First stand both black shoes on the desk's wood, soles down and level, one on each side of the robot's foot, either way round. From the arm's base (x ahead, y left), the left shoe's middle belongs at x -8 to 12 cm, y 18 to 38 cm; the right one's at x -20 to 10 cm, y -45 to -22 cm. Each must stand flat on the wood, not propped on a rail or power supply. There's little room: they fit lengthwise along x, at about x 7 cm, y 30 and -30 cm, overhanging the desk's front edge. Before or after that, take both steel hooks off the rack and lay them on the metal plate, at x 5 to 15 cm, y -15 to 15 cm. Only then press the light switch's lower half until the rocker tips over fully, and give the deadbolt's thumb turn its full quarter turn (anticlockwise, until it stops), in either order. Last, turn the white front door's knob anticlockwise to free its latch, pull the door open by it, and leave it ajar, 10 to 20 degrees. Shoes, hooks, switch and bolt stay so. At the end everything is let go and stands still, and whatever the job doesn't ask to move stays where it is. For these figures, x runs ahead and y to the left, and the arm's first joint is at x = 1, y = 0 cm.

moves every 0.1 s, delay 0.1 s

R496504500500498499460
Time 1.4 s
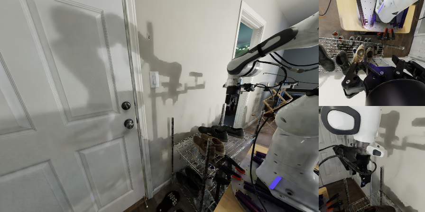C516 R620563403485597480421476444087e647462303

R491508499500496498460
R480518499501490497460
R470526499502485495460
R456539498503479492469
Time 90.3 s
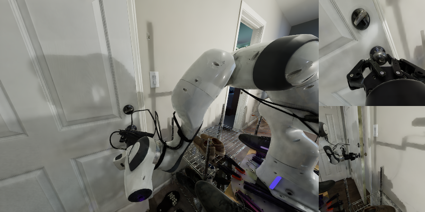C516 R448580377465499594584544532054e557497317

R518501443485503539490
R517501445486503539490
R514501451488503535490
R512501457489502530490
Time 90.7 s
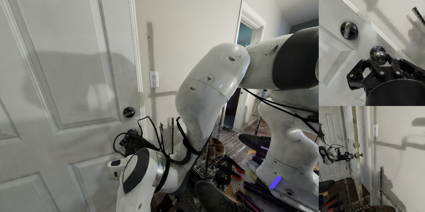C516 R454580361470500596558580518054e558497312

R508501468492502523490
R506501478495501517490
R503501488497501511490
R501501495498501507490
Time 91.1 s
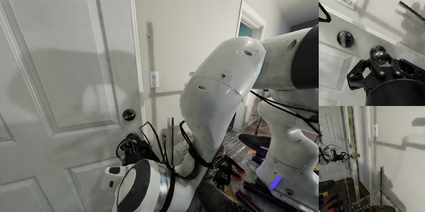C516 R456580352472501596539591511054e558497308

R501501498499501504490
R500501499499501503490
hold
hold
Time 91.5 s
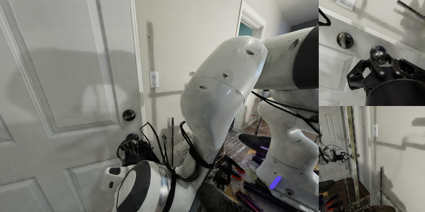C516 R457580351472501596537593510054e558497308

hold
R500501498
R501501498
R501501498
R501501498
R501501498
R501501498
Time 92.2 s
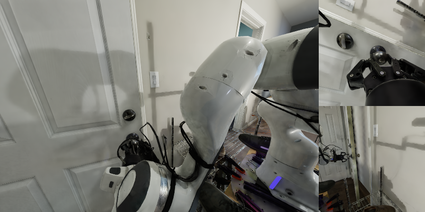C516 R456580351472500596536593510054e558497308

R501501498500501501534
R500501498500500501534
R500501498500500501534
R502500500500501501526
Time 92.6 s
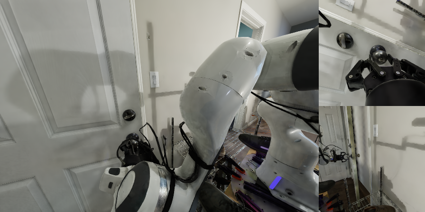C516 R456580351472501596535593510065e558498308

R505498497500501500518
R507497494501501500509
R510496482
R513496472
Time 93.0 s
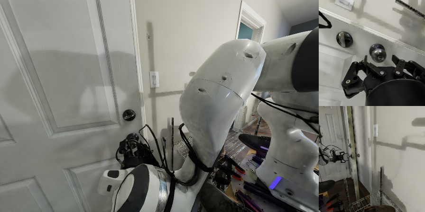C516 R456581349472501596535593509087e558498307

R516496464
R518497460
R517497467
R515498475
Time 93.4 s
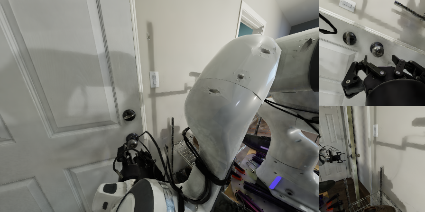C516 R458581340471501596535593510087e558498305

R512498488
R509498497
R508498501
R508498502
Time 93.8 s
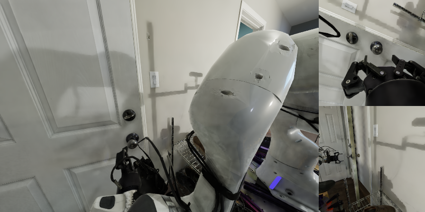C516 R459581333470500595535593511087e559499302

R508498502
R508498502
R506497501
R504497500
R502497499
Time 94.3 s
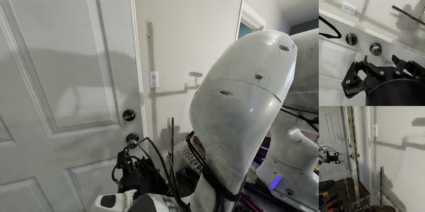C516 R461581334473500596535593510087e559499302

R501497499
R501497500
R500498500
hold
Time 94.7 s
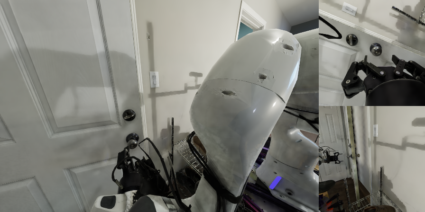C516 R461580334473500596535593510087e559499302

hold
hold
hold
hold
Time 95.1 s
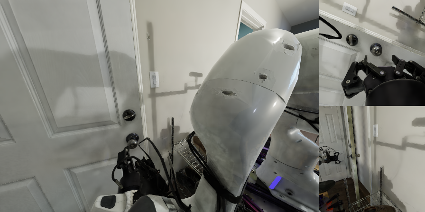C516 R461580334473500596535593510087e559499302

hold
hold
hold
hold
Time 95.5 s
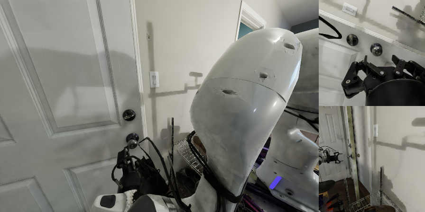C516 R461580334473500596535593510087e559499302

hold
hold
hold
hold
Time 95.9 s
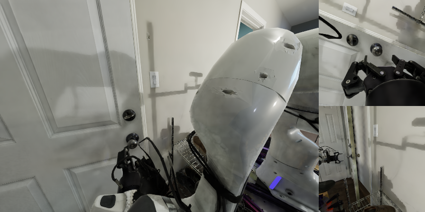C516 R461580334473500596535593510087e559499302

done
